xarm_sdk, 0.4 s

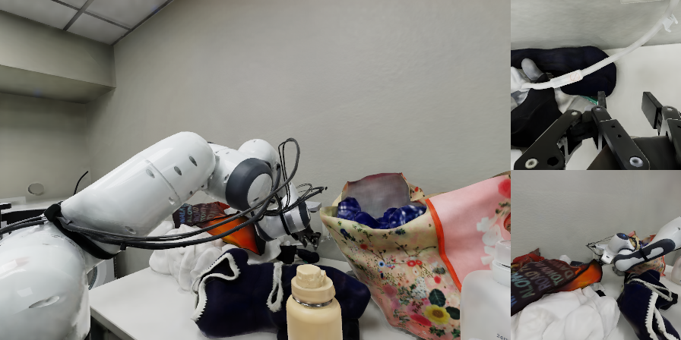R 877 41 89, 61 2 -79, -6 -100 -7, 44. Camera -74 -425 437, 79 61 -2, 61 -79 -6
arm.set_servo_cartesian([876.8, 40.9, 88.8, -175.0, -37.4, -6.3])
arm.set_gripper_position(420)

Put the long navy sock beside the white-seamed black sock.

arm.set_servo_cartesian([919.7, 41.2, 45.8, -175.0, -37.3, -6.3])
arm.set_gripper_position(429)
